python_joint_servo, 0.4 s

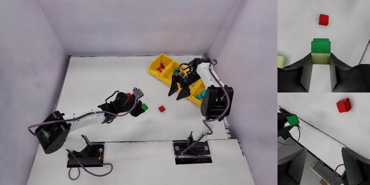R joints -2 104 88 -83 -39 -6, 271 -210 167, -11 63 -77, -4 -78 -63, 67. L joints -51 78 38 12 14 -9, 212 -20 125, 36 -81 -46, -82 -51 25, 31. Camera -171 6 947, 51 -1 -86, -2 -100 0
right.servo_j([-0.040, 1.821, 1.532, -1.454, -0.675, -0.098])
right.gripper.move(0.067)
left.servo_j([-0.888, 1.367, 0.663, 0.216, 0.239, -0.162])
left.gripper.move(0.031)

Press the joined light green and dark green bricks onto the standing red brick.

right.servo_j([0.182, 1.774, 1.356, -1.335, -1.008, -0.086])
right.gripper.move(0.068)
left.servo_j([-0.910, 1.402, 0.602, 0.513, 0.432, 0.006])
left.gripper.move(0.000)
